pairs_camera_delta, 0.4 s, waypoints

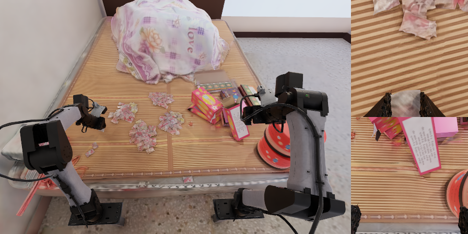R 321 6 631, -2 18 98, 100 -3 3, 94. L -416 49 886, 9 29 95, 97 18 -15, 27. Camera 801, 2 -62 -78

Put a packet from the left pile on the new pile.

R: position x=+0 y=+0 z=+0 rotation rx=+0.0 ry=+0.0 rz=+0.0 | L: position x=-8 y=+49 z=-48 rotation rx=+1.2 ry=-1.4 rz=-0.6 grip=-3
